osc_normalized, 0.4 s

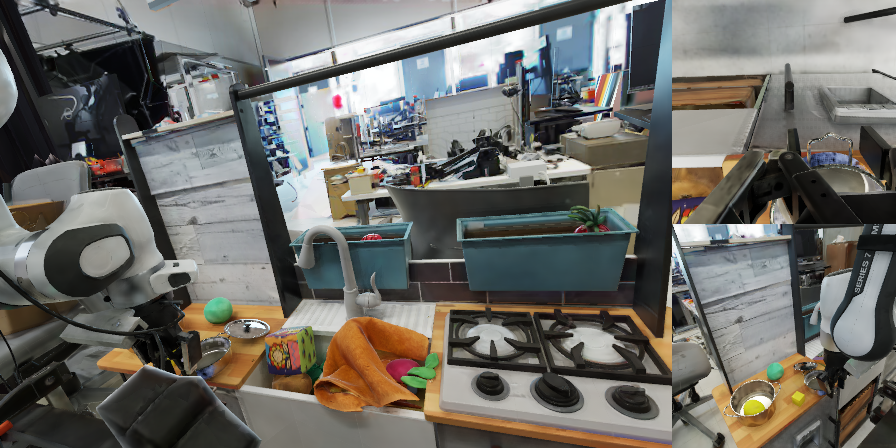R 489 125 34, 0 -1 -100, -5 100 -1, 50. Camera 184 -382 411, 86 41 -30, 37 -91 -19

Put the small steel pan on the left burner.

[-0.001, 0.001, -0.005, 0.000, 0.000, 0.000, -0.12]
